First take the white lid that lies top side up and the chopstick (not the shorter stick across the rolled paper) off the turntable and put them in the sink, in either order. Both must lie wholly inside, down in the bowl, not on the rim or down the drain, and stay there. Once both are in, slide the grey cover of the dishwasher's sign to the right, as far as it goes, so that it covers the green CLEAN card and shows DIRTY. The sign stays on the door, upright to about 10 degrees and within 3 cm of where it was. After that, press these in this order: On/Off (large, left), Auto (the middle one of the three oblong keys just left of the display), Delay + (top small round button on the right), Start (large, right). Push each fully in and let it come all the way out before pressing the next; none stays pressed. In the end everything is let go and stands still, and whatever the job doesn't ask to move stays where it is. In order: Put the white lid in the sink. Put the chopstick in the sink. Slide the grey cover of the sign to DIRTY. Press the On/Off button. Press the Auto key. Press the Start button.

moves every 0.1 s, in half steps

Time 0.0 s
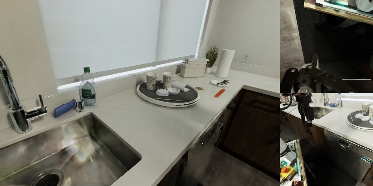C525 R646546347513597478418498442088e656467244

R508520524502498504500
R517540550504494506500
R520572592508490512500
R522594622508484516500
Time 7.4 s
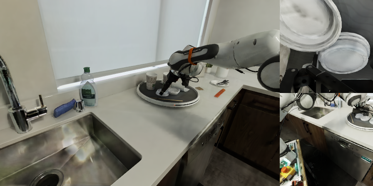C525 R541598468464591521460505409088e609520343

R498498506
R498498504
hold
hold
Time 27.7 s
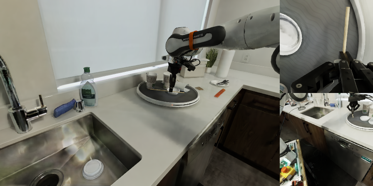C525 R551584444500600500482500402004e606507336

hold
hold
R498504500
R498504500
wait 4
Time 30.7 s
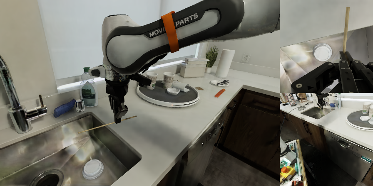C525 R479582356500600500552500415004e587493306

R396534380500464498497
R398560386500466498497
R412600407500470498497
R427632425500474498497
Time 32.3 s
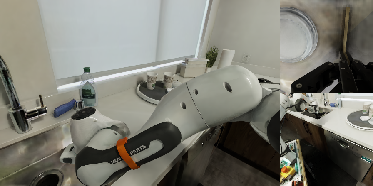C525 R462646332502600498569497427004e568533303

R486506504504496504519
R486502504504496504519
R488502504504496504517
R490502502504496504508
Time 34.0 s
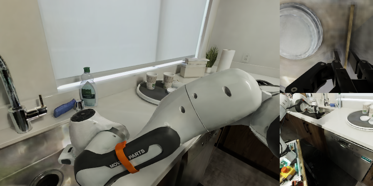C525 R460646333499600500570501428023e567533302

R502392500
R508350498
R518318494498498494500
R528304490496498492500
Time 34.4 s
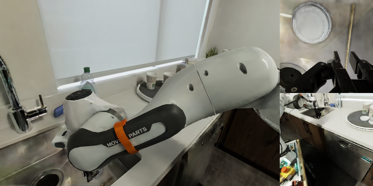C525 R456626335497600502570504428023e569524302

R544304491496502492500
R558310495496506494500
R592332508496516496500
R620348520496524498500
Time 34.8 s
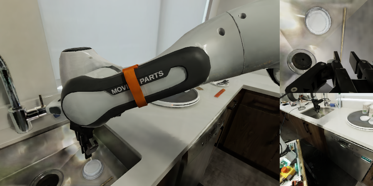C525 R459598337495600502567505426023e576506301

R661386533496534500500
R687414541498542504500
R705452543498548508495
R715480542500550510495
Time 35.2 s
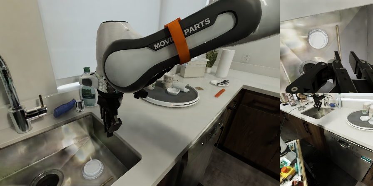C525 R478585347491600501552506415020e591487302

R721496540500550512494
R719502536500552512500
R715502534498552514500
R709500535498550514500
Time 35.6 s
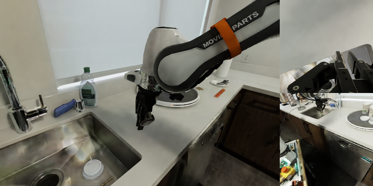C525 R506586358484599503529508405016e608473298

R705496535496550516500
R699496535496550516500
R695496537496546516495
R691496537496544516495
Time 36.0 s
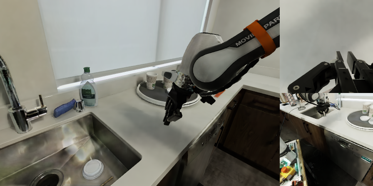C525 R533587368477597506502506400012e622466293

R687496539494542516495
R683496539494542518500
R679496541492542518500
R675496541492542518500
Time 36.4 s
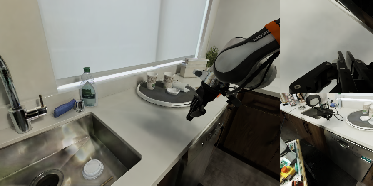C525 R561588378469595508477501403009e632463289

R671496541490540518500
R667496543490540518500
R663500543490538520495
R659504543488538520495
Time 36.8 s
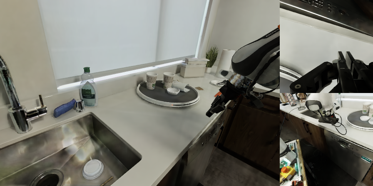C525 R584589388464592512457495410008e638462288

R653512545486536524495
R649518550486536526500
R643532558489534530500
R639544570491532530500
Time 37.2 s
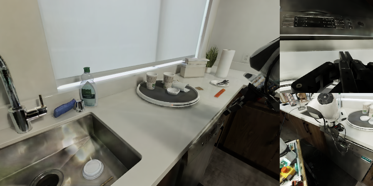C525 R613592397454587519437483424003e641463293

R633558580495530534490
R627570586497530534497
R617582588499526536498
R609588586499524536500
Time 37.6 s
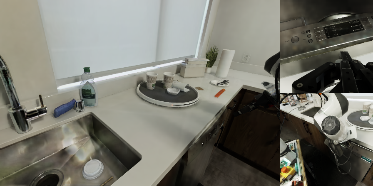C525 R632599407445579527429473435001e641468306

R589586581501518534500
R573582573500514530500
R547566559502508526500
R529552548502504522500
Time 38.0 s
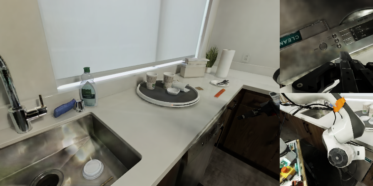C525 R649611417438569536426462444001e644479324

R507530532500500516500
R492514518500496510500
R482502510500496508500
R478494506500496508500
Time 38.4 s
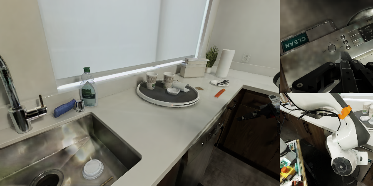C525 R651615420436568537427461445001e645483329

R480494502500496508500
R482494498500496508500
R488496498498496506500
R494498496
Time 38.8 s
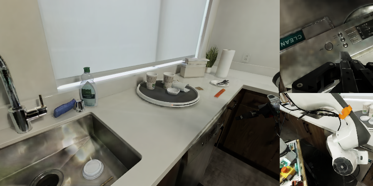C525 R649614421434566536428459444001e645484329

hold
R500502496
R500504496
R500504496
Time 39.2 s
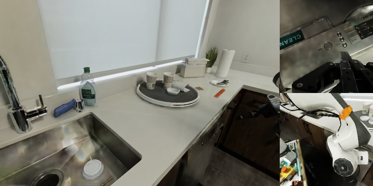C525 R649614420433565536429459443001e646484330

hold
hold
hold
hold
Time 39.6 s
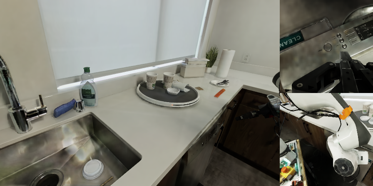C525 R649614420433566535429458443001e646484330

hold
R496520504
R492544508
R486580516
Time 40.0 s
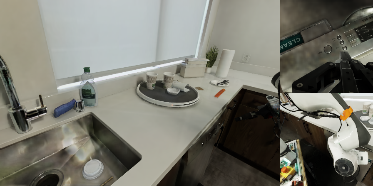C525 R648616420433566534430457443001e646486331

R484608524
R485628530
R489638534506502498500
R489630538506502498500
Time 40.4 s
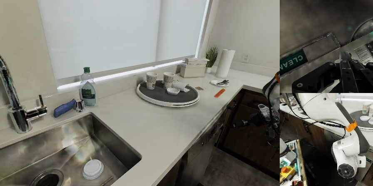C525 R644633422432565533430455444001e645496340

R491618542506504496500
R487586548508504496500
R483558552508502494500
R485532550508502494500
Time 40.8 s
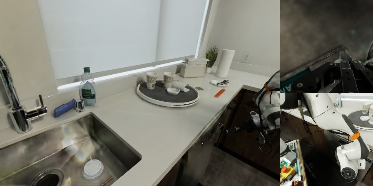C525 R640645426431564532431454444001e645506346

R487516546508504494500
R491510538506504494500
R493508532504506494500
R496510524502506492500
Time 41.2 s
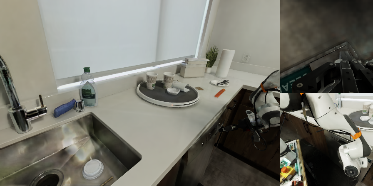C525 R638646430430564533432455442001e645509347

R500510516502506492500
R498510514502506494500
R498510514502506494500
R498510514502506494500
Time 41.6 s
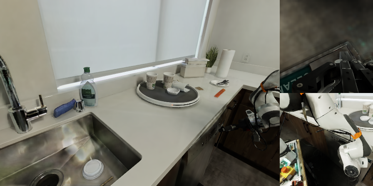C525 R638646431431564533431456442001e645509347

R498510514502506494500
R494508512502504496500
R492506508
R490506508
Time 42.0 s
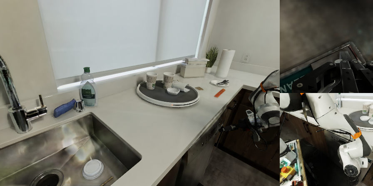C525 R639646431432565535430457444001e645509347

R500502526
R509496544
R527496560
R537496571
R543496577
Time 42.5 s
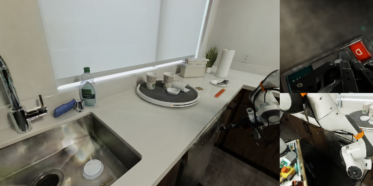C525 R644646437435567536428458445001e646512348

R545496579
R537496571
R529496562502496504500
R521496554502496506500
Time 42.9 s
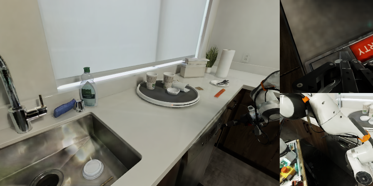C525 R652646445435567537427459445001e649517350

R515496548500494506500
R507496540500496504500
R501492534
R494490526
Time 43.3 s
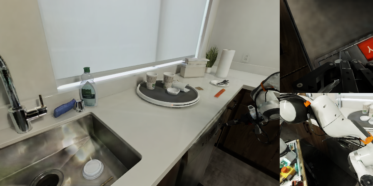C525 R655647448435567536427459445001e651520351

R490490522502496504500
R490488522502496504500
R490488522502496504500
R490488522502498504500
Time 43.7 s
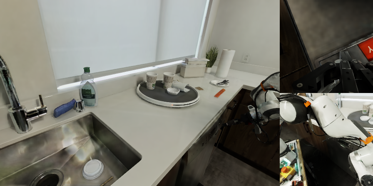C525 R655647448435567535427459445001e651521351

R490488520
R488488520502498504500
R504488506502498504500
R518488490502498504500
R536488471502498504500
R551488451502498504500
R517480418502496504500
R472472388502494504500
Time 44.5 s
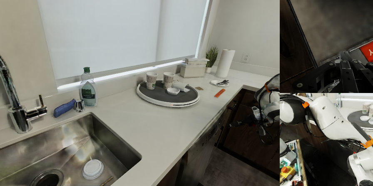C525 R659648445435567536427458446001e653520351

R418456367502494504500
R380442360504496504500
R364436352
R361436348
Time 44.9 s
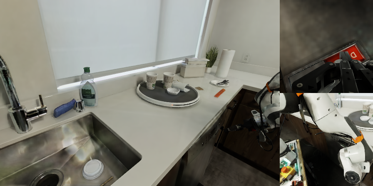C525 R646645431432565535429456445001e649509347

R365438342
R371438342
R375438342
R379438344
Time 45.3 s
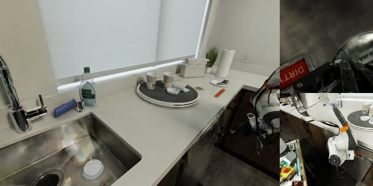C525 R622640410432565535430455445001e640493338

R381438346504498496500
R381438348504498494500
R390442356504498494500
R396444364504500494500
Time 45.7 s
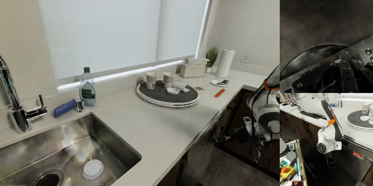C525 R604635394432565534430455445001e634484329

R414448381504500494500
R428454395506498496500
R451464431506498496500
R467474461506498496500
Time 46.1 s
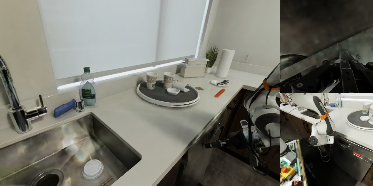C525 R588630380432565534430455445001e629478321

R488480480506500494500
R502484488506500494500
R510488490506500494500
R512488490504500494500
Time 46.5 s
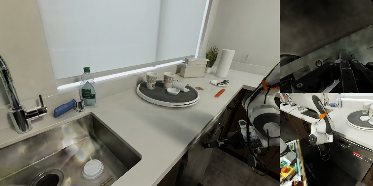C525 R586630379432565534430455445001e628477320

R512488490504500494500
R512488490504500494500
R510486488504498496500
R506488488
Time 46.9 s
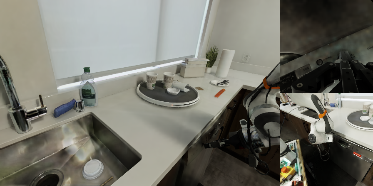C525 R587629378433566535429457444001e629476319

R504492492
R504496496
hold
R502504502
